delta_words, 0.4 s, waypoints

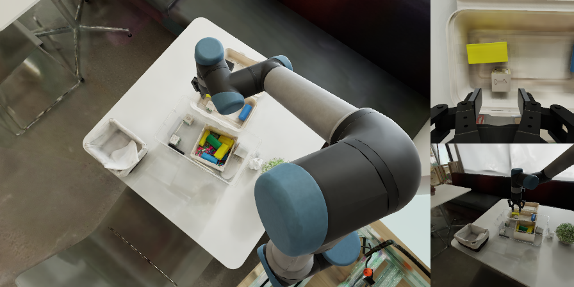R -16 848 389, -1 100 0, 87 1 -49, 43. Camera 945, 0 97 25, 100 0 0

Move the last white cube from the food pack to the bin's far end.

R right 2 down 54 away 2 tipright 1
